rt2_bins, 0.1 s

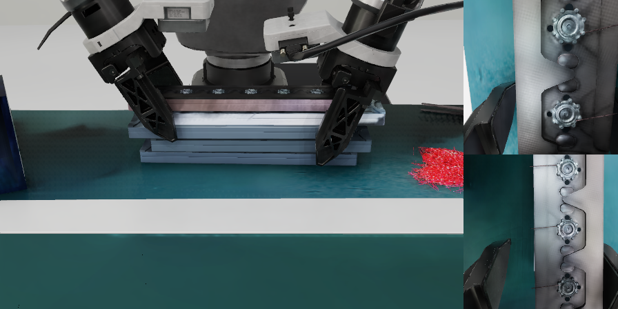R 181 -61 38, -2 47 -88, 100 -2 -3, 56. L 194 80 19, -1 -34 -94, -100 2 1, 56. Camera 709 25 264, -89 -5 -45, -5 100 -2

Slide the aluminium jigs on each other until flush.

0 128 123 128 127 128 128 74 129 134 129 126 127 128 74
